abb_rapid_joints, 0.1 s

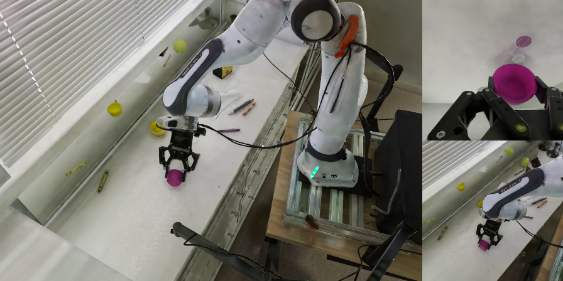R joints -15 16 31 -136 65 142 -132, 467 249 40, -2 70 -72, -100 -1 2, 58. Camera 196 800 1004, 16 -60 -78, -96 -27 1
MoveAbsJ [-15.3,16.4,30.6,-135.7,64.8,141.5,-131.7], vmax, fine, tool0;
g_MoveTo 57.9;

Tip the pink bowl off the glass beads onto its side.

MoveAbsJ [-14.2,2.8,29.2,-146.0,57.6,147.7,-116.4], vmax, fine, tool0;
g_MoveTo 18.0;
